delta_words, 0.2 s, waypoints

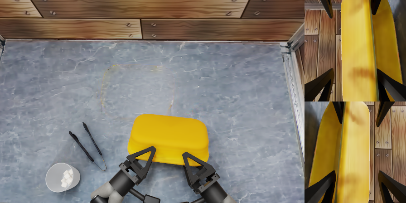R 74 651 62, -58 7 81, -4 -100 6, 59. L -22 650 78, 69 8 72, -6 100 -5, 58. Camera 777, -3 94 33, 100 3 0

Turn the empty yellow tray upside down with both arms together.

R left 1 down 5 near 4 tipnear 4 tipright 2 open 15 L right 4 down 4 near 8 tipnear 3 cw 1 tipleft 2 open 16
